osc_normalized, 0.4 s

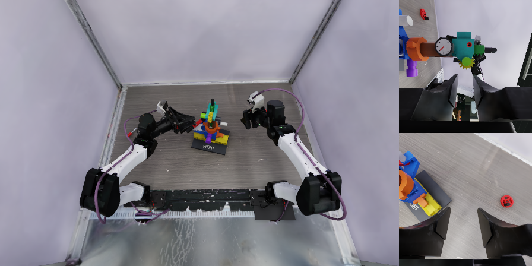R 350 -203 186, 75 45 -48, 54 -84 7, 57. L 280 63 276, 51 -86 -1, 1 -1 100, 32. Camera -164 11 956, 49 2 -87, -1 -100 -3

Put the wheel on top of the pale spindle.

[0.249, -0.340, -0.424, 0.063, 0.042, -0.561, -0.71, -0.001, 0.004, 0.003, 0.000, 0.000, 0.000, 0.27]
